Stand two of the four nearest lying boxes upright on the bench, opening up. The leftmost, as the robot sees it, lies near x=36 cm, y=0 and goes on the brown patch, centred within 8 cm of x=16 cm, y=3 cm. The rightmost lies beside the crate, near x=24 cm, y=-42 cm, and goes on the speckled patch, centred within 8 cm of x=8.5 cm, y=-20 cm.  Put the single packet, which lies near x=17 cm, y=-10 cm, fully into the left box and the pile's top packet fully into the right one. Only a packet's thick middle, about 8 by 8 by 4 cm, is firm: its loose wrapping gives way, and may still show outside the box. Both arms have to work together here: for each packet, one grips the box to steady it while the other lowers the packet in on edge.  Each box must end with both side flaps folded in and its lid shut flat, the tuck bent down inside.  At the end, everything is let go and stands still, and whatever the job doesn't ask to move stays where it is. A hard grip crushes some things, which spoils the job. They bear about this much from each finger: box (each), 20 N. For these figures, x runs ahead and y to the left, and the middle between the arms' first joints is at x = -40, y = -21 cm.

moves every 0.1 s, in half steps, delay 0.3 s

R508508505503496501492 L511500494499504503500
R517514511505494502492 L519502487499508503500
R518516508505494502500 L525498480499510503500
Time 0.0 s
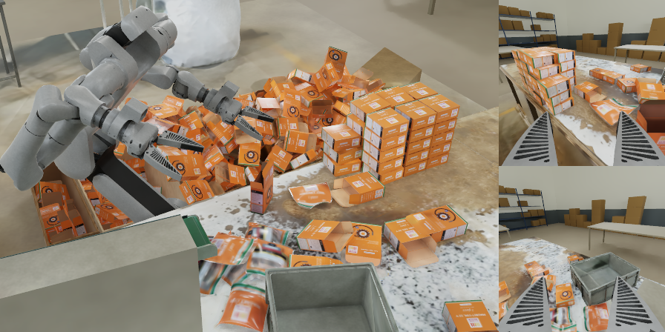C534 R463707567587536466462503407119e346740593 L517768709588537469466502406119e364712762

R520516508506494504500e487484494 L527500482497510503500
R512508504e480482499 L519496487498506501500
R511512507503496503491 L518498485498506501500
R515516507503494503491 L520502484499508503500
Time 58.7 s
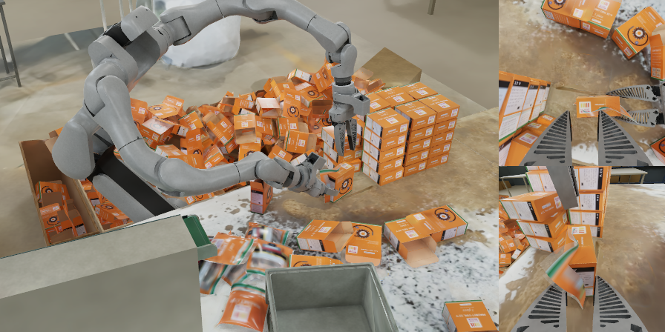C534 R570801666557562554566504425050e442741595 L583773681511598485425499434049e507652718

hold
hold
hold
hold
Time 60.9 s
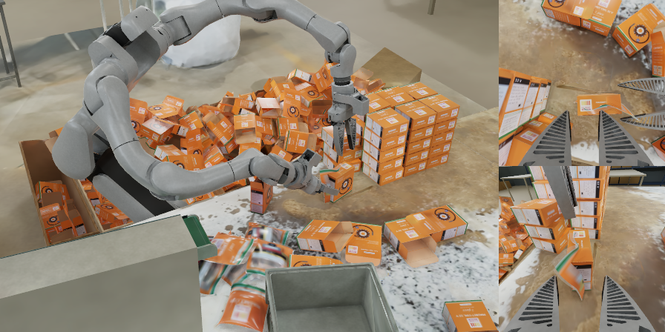C534 R566794662557562554567504425084e439741589 L583773682512598486425499434053e507651719

R491486488501502504512 L495482485497510497510
R490482484502504506512 L486490484496518495510
R491478480502504506506 L486488484493522494506
R491484486 L491488488495516493500
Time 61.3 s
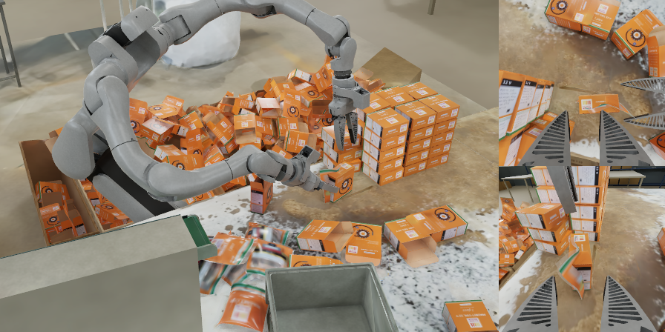C534 R565790660557562554566503425090e438740587 L583768682512598486423500436057e505647719

R493488481500504506512 L491492486495516493509
R494486477502506510512 L491496486495518493509
R494484472502506510507 L486498484495520493505
R494486479501506508500 L486496486495516493500
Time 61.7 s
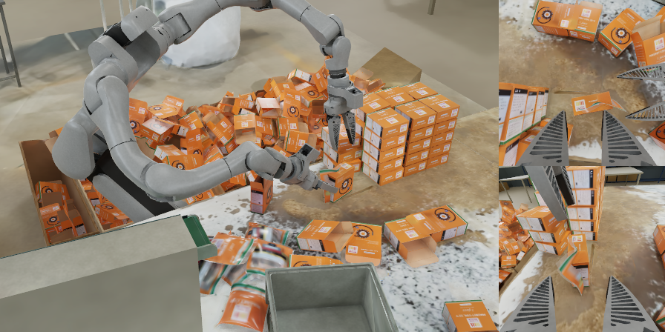C534 R563787657556564553564507424100e438739585 L580767680514597482416502446066e504643725

R496488478501506508512 L488496485495516493510
R494488477502506510512 L489498487495520493510
R494486472502508512506 L486500484495522493505
R496490476502508510500 L486500486493516494500
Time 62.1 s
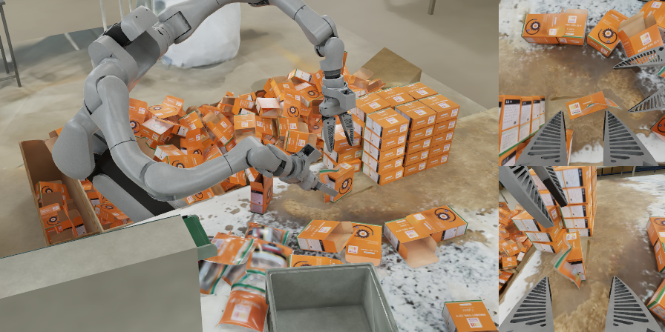C534 R562786653554566551561511421109e439738584 L577767677515596478410504456071e502641730

R496490478501506508500 L486500486493516494500e495502534
R493490475502508510500 L486500486495518493500
R495488470500510513500 L482500481495520493500
R494492479500506511500 L486500484495516493500
